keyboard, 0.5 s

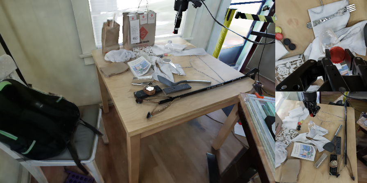R 239 309 965, -3 100 -2, -16 -2 -99, 31. Camera 571, 1 63 77, 100 -2 0

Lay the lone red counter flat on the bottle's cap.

> a16 f1 s2 x31
